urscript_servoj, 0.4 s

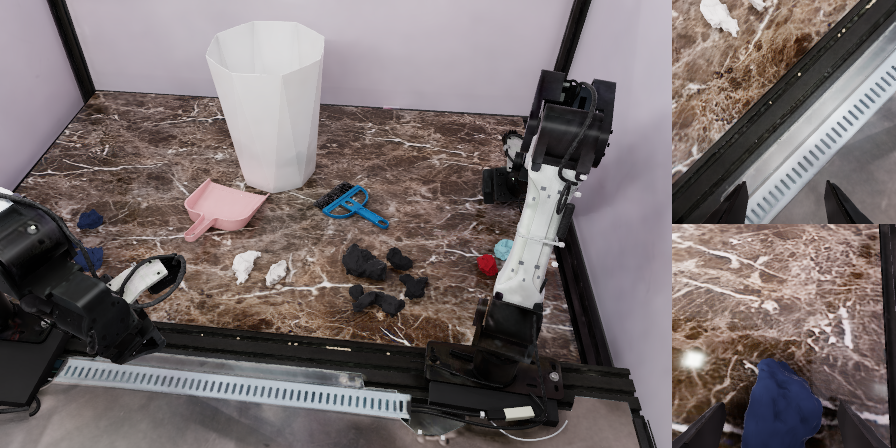R joints -11 110 52 9 -16 -18, 440 -462 15, 66 12 -74, 16 -99 -1, 80. L joints -114 88 58 -51 -28 -67, -47 104 103, 36 -32 -88, -70 -71 -3, 52. Camera -486 -221 767, 72 9 -69, 12 -99 0
servoj([-0.1883, 1.9250, 0.9012, 0.1485, -0.2814, -0.3071]) # right
rq_move(41) # right
servoj([-1.9842, 1.5439, 1.0201, -0.8896, -0.4828, -1.1663]) # left
rq_move(115) # left

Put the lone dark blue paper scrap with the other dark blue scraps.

servoj([-0.1871, 1.9384, 0.8953, 0.1973, -0.2818, -0.3053]) # right
servoj([-2.0070, 1.5204, 1.0146, -0.9141, -0.4931, -1.2026]) # left
rq_move(114) # left
